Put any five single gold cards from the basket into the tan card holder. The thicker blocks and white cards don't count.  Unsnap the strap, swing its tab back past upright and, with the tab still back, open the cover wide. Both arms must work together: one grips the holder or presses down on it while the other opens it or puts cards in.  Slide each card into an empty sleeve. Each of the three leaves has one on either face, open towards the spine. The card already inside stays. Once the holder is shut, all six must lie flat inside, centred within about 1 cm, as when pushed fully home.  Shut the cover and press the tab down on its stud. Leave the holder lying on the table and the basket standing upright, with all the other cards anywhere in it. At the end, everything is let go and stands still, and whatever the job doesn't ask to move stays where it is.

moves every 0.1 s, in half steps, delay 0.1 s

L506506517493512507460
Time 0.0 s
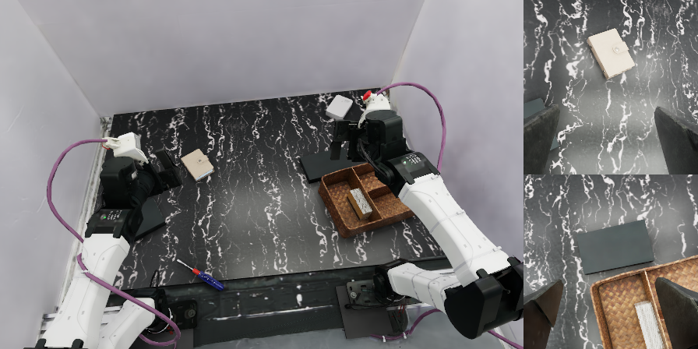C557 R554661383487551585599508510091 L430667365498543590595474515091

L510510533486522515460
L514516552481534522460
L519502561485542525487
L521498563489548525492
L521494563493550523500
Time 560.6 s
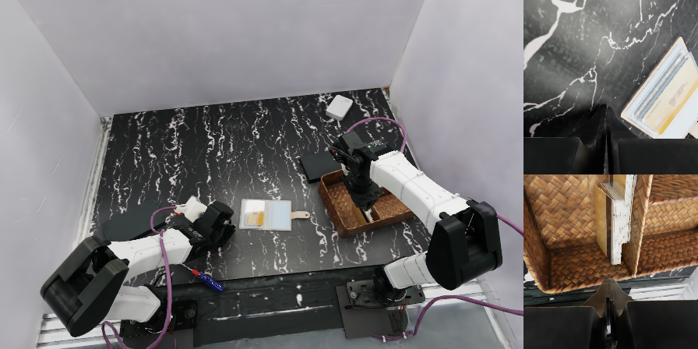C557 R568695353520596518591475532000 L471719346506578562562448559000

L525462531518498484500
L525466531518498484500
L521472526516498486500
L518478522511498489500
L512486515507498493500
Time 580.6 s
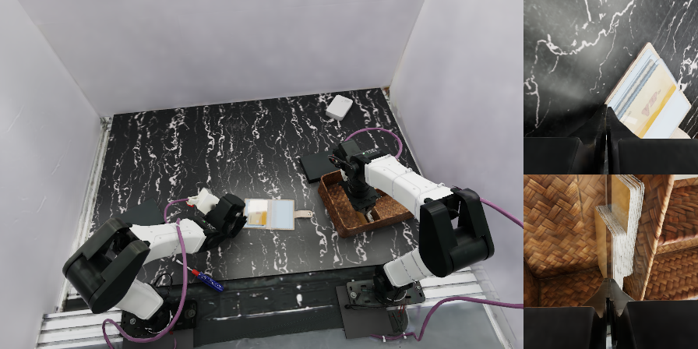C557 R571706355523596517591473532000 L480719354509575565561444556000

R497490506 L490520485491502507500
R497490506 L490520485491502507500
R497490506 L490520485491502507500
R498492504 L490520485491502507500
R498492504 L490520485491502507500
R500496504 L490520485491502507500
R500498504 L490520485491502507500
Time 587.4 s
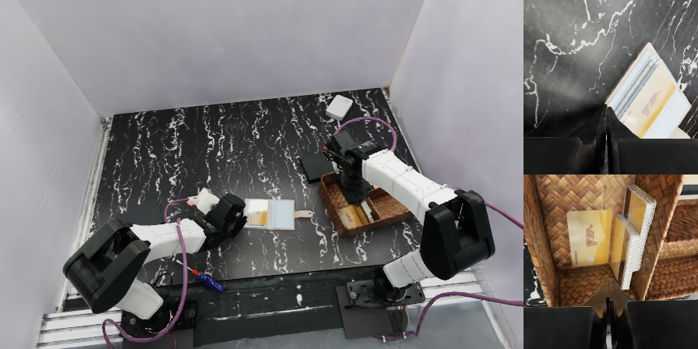C557 R563698358515596523588477541000 L480719354509575565561444556000

R498490502493444513500 L488520483491502507500
R495492506494444515500 L488520485491502507500
R493496505494442517500 L488520485491502507500
R491500505496442518500 L488520483491502507500
R489500505498442518500 L488520483491502507500
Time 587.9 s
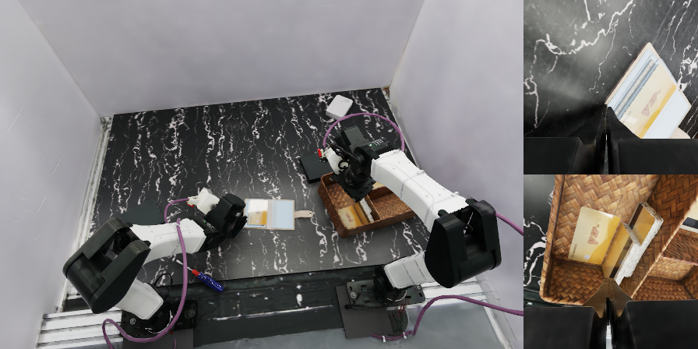C557 R562696359499598522574486566000 L480719354509575565561444556000

R489502505498442520500 L488520485491502507500
R487504505498440520500 L488520485491502507500
R488508503498440520500 L488520483491502507500
R486508500498440520500 L488520483491502507500
R486508498496440522526 L488520483491502507500
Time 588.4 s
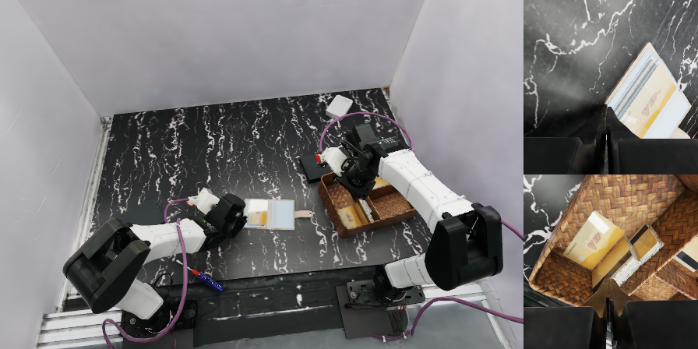C557 R561695360483597519552493585000 L480719354509575565561444556000

R489510495496440522526 L488520483491502507500
R489510495496440522523 L488520485491502507500
R487512494496440522500 L488520485491502507500
R487516494494440521500 L488520483491502507500
R485516494493440523500 L488520485491502507500
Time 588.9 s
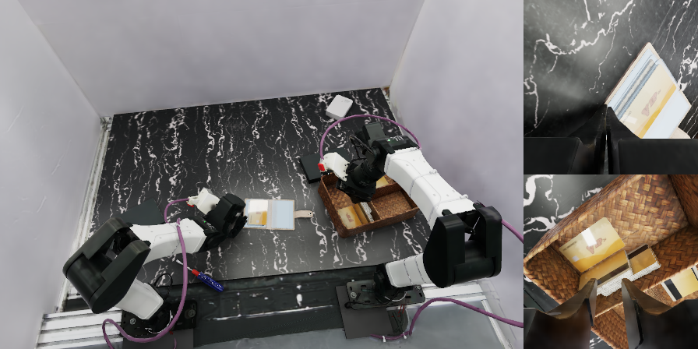C557 R560695360468594509520497598026 L480719354509575565561444556000

R487518494493440523500 L488520485491502507500
R485520492493440525500 L488522483491502507500
R485522490493440525500 L488520483491502507500
R483524488493442525500 L488520485491502507500
R483524486493448525500 L488520485491502507500
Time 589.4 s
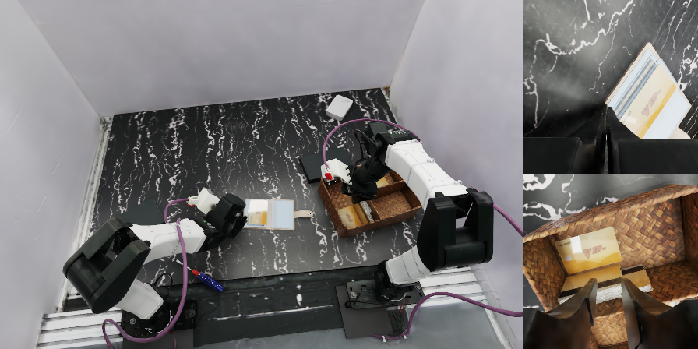C557 R560698360459591497491499600026 L480719354509575565561444556000

R485526486493454523500 L488520483491502507500
R485542486494468519500 L488520483491502507500
R485554486494480515500 L488520483491502507500
R485560486494490513500 L488520485491502507500
R488554485493494511500 L488520483491502507500
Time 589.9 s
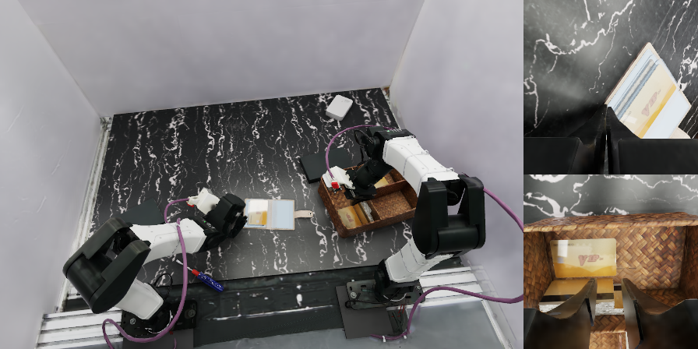C557 R559703359454588487470499595026 L480719354509575565561444556000

R487552489493496509500 L488520483491502507500
R487548491495498510500 L488520485491502507500
R487548487493500509500 L488520485491502507500
R490546485491500509500 L488520485491502507500
R488542485491500509500 L488520485491502507500
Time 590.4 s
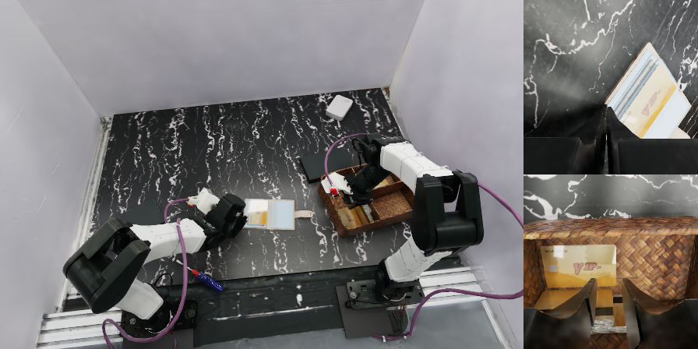C557 R559709360454588487469498595026 L480719354509575565561444556000

R488542483491500509500 L488520485491502507500
R488540481491500509500 L488520485491502507500
R488540481491500509500 L488520485491502507500
R488534481489500509500 L488520485491502507500
R488528481489500507500 L488520485491502507500
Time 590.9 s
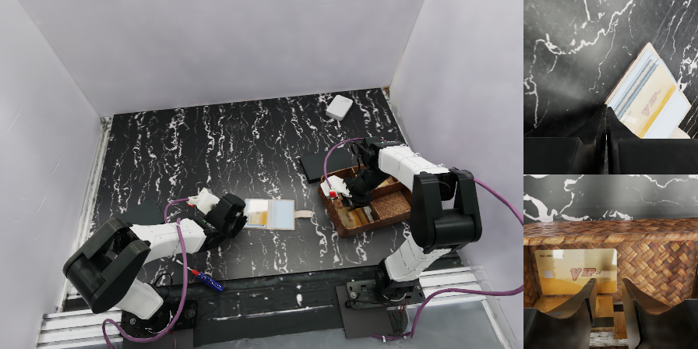C557 R559712360453588488469497595026 L480719354509575565561444556000

R488524479489500507500 L488520485491502507500
R488522479489500507500 L488520485491502507500
R488520477489500507500 L488520485491502507500
R489520475489500507500 L488520485491502507500
R490518477489500507500 L488520485491502507500
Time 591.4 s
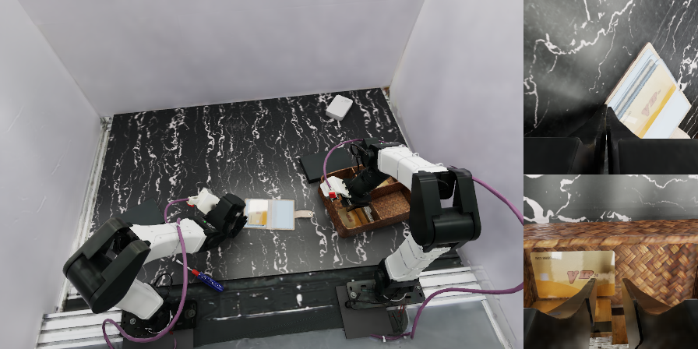C557 R558713360453587488469497595026 L480719354509575565561444556000

R492512485491500505500 L488520485491502507500
R494504495 L488520485491502507500
L488520485491502507500
L488520485491502507500
L488520485491502507500
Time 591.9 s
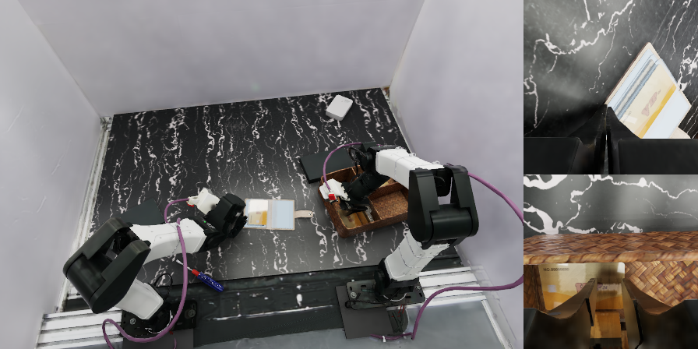C557 R557716358450585484469500595026 L480719354509575565561444556000

L488520485491502507500
L488520485491502507500
R502506498502500500494 L488520485491502507500
R502512498502500500494 L488520485491502507500
R504518496502500500495 L488520485491502507500
R504518496 L488520485491502507500
R504518500 L488520485491502507500
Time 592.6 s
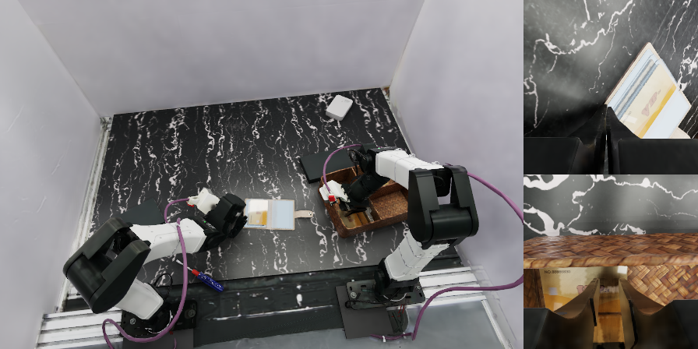C557 R557717357450585484469500595020 L480719354509575565561444556000

R504520502 L488520485491502507500
R504518502 L488520485491502507500
R504516502 L488520485491502507500
R504512500 L488520485491502507500
R504512498 L488520483491502507500
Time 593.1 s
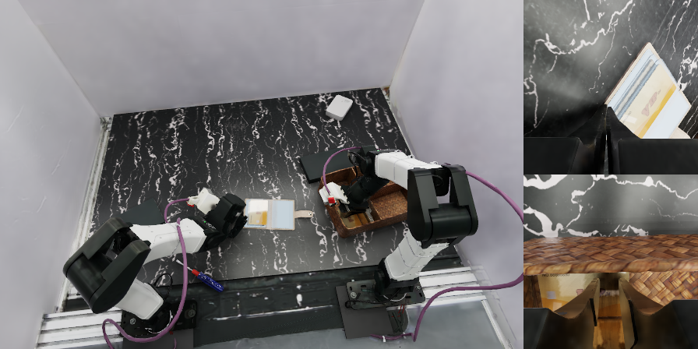C557 R557718357450585484469499595020 L480719354509575565561444556000

R504512498 L488520483491502507500
R504512498 L488520485491502507500
R504512498 L488520485491502507500
R504510498 L488520485491502507500
R504510498 L488520485491502507500
R504510498 L488520485491502507500
R504510498 L488520485491502507500
R504510498 L488520485491502507500
R504512498 L488520485491502507500
R504512498 L488520485491502507500
R501510506 L488520485491502507500
R498512514 L488520485491502507500
R495512524 L488520485491502507500
R493510531 L488520485491502507500
R490512539 L488520485491502507500
R489512543 L488520485491502507500
R489512549506498497500 L488520485491502507500
R490512553509496495500 L488520485491502507500
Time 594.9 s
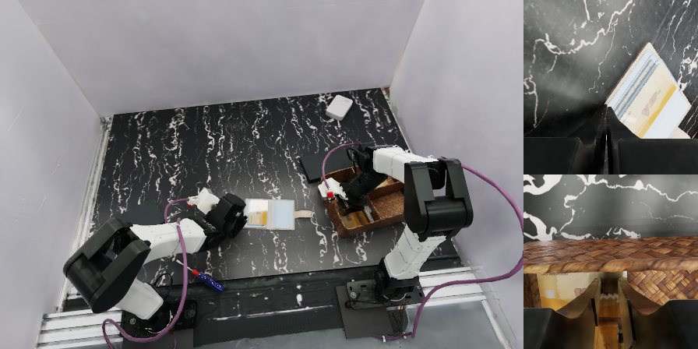C557 R556718359448583481471504596019 L480719354509575565561444556000

R490512557511496495500 L488520485491502507500
R491512559513496495500 L488520485491502507500
R494514552513496495500 L488520485491502507500
R497514548515496494500 L488520485491502507500
R499504542515496494500 L488520485491502507500
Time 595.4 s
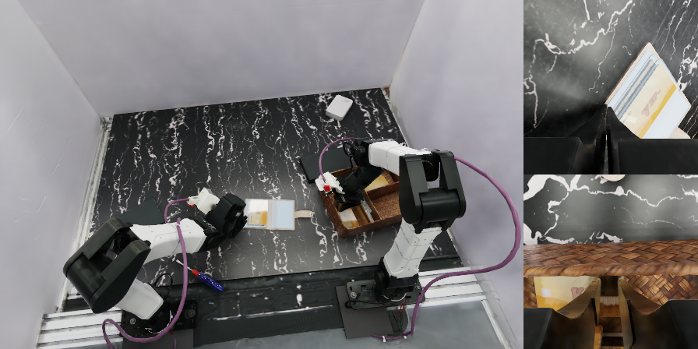C557 R554718362448583479471506595018 L480719354509575565561444556000

R502494540517496494500 L488520485491502507500
R502484540517496494500 L488520485491502507500
R504474539515496494500 L488520485491502507500
R507474527515496494540 L488520485491502507500
R511474509511496493540 L488520485491502507500
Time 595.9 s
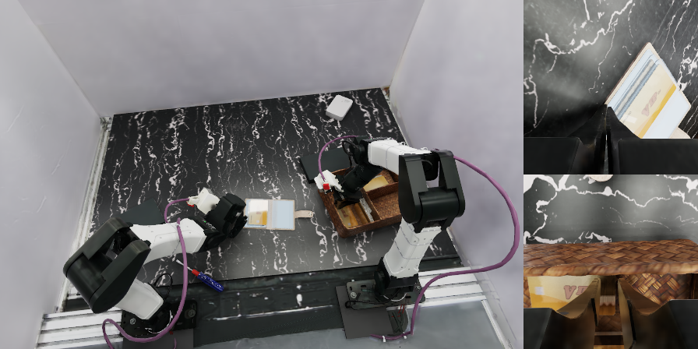C557 R553718365447583481470503595024 L480719354509575565561444556000

R515478494509496493540 L488520485491502507500
R515478494507498493533 L488520483491502507500
R517478490507498493529 L488520485491502507500
R517478490507498493516 L488520485491502507500
R520480482505498492500 L488520485491502507500
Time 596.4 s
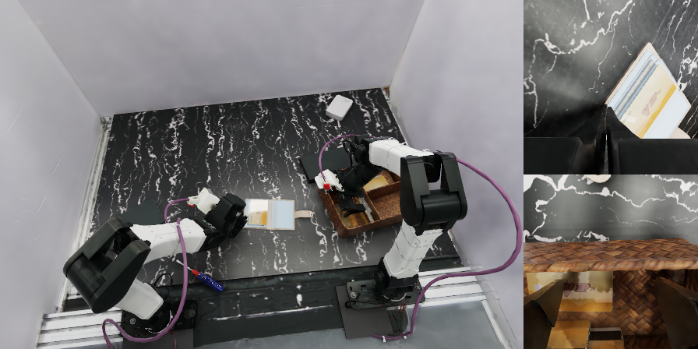C557 R553716365447583483469501595090 L480719354509575565561444556000

R520478480505498492500 L488520485491502507500
R520478484505498492500 L488520485491502507500
R517480488503498492500 L488520485491502507500
R517484492503500492500 L488520485491502507500
R517486494503500492500 L488520485491502507500
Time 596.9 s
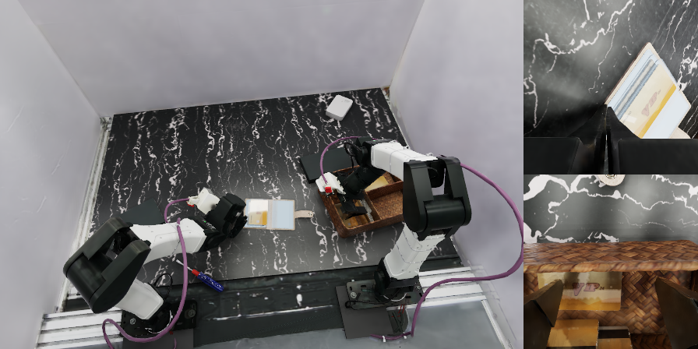C557 R554715363447583483468499595090 L480719354509575565561444556000

R517486494503500492500 L488520485491502507500
R517484496503500492500 L488520485491502507500
R514486498503500492500 L488520485491502507500
R512492497501500494500 L488520485491502507500
R508498499 L488520485491502507500
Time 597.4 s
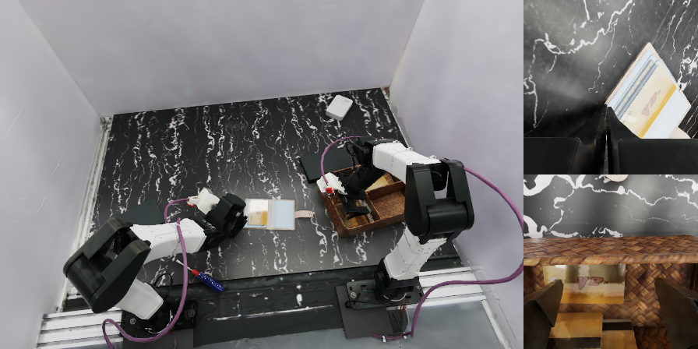C557 R555714362450585484468499595090 L480719354509575565561444556000

L488520485491502507500
L488520485491502507500
R498500504 L488520485491502507500
R498498504 L488520485491502507500
R497498506 L488520485491502507500
R498498504 L488520485491502507500
R498498504 L488520485491502507500
R498498504 L486520484491502507500
R498498504 L486520484491502507500
R498498504 L488520485491502507500
R498506498502500500460 L488520485491502507500
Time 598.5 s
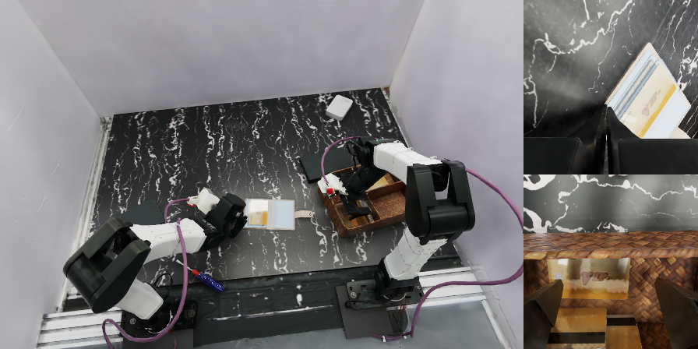C557 R556714361451585483468500595090 L480719354509575565561444556000

R499512492502500500460 L488520485491502507500
R500520486500500500470 L488520485491502507500
R500524482 L486520484491502507500
R500522482 L488520485491502507500
R499522488 L486520484491502507500
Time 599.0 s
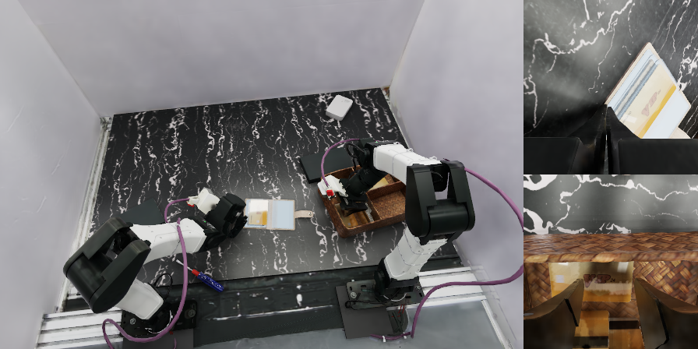C557 R556716360451585483468501595050 L480719354509575565561444556000

R499522492 L488520485491502507500
R501520492 L486520484491502507500
R501522492 L486520484491502507500
R501524494 L488520483491502507500
R499522492 L488520485491502507500
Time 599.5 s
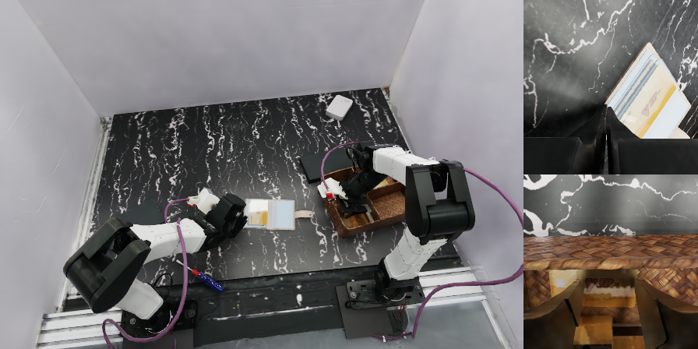C557 R556717360451586484468500595050 L480719354509575565561444556000

R499520492 L486520484491502507500
R499518490 L486520484491502507500
R501516490 L486520484491502507500
R501516488 L486520484491502507500
R501516488 L486520484491502507500
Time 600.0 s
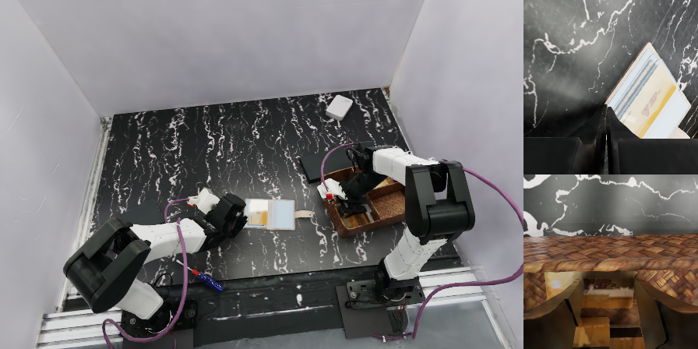C557 R556718360451586485468498595050 L480719354509575565561444556000

R501514490 L486520484491502507500
R501512492 L486520484491502507500
R501510490 L486520484491502507500
R501510490 L486520484491502507500
R501510488 L486520484491502507500
R501510488 L486520484491502507500
R501510490 L486520484491502507500
R501510490 L486520484491502507500
R501510490 L486520484491502507500
R501510488 L486520484491502507500
R501510490 L486520484491502507500
R498510496 L486520484491502507500
R496510504 L486520484491502507500
R493510509 L486520484491502507500
R492510517 L486520484491502507500
R489510523 L486520484491502507500
R489510527 L486520484491502507500
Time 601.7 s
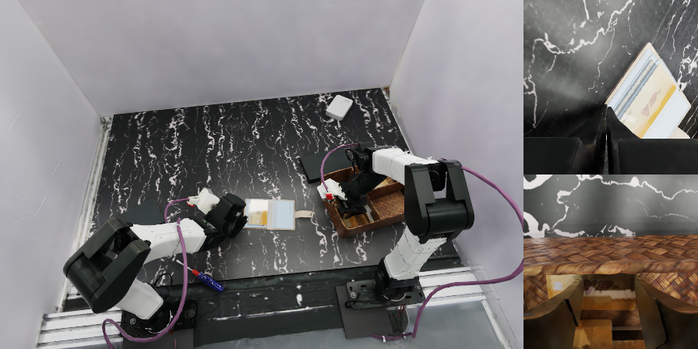C557 R556718360451585484469500595050 L480719354510575565561444556000

R487510529 L486520484491502507500
R486510533 L486520484491502507500
R486510537 L486520484491502507500
R486512537506498501500 L486520484491502507500
R488512533506498501500 L486520484491502507500
